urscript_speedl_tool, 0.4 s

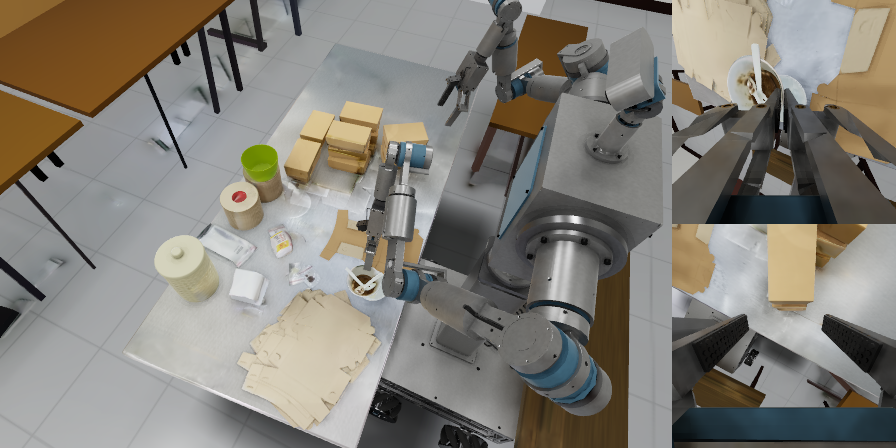R 358 866 1019, -28 96 -3, -10 0 100, 92. L 91 993 523, -11 93 -36, 26 37 89, 3. Camera 1105, 0 83 56, 100 0 0

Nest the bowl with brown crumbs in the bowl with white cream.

speedl(in_tool([0.000, 0.000, 0.000, 0.00, 0.00, 0.00]), a=5) # right
rq_move(0) # right
speedl(in_tool([-0.046, 0.062, 0.035, 0.00, -0.07, -0.14]), a=5) # left
rq_move(255) # left
